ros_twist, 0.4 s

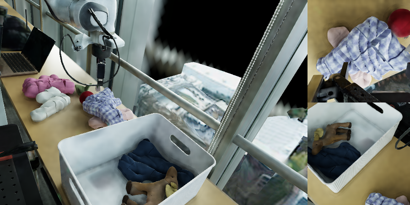R 631 300 179, 5 2 -100, 38 92 4, 88. Camera 293 -411 554, 61 63 -48, 78 -58 22

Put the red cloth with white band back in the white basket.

twist: {linear: {x: -0.018, y: 0.114, z: -0.017}, angular: {x: 0.02, y: 0.03, z: -0.33}}
gripper: {position: 0.088}
